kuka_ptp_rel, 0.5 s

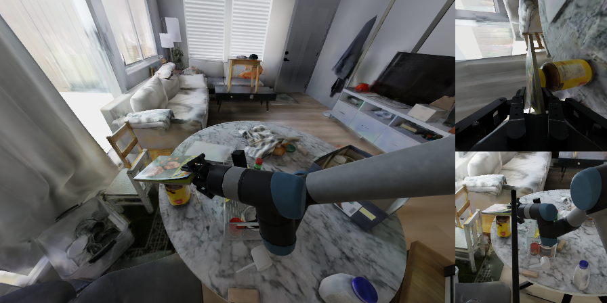R joints -170 -50 104 -212 -81 90, 722 305 196, 87 32 -38, -38 -6 -92, 27. Camera 436 405 517, 59 -50 -63, -61 -79 5

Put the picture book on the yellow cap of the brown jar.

PTP_REL {A1 0.02, A2 -0.06, A3 0.02, A4 0.94, A5 -0.08, A6 -0.12}
GRIP(85.0)
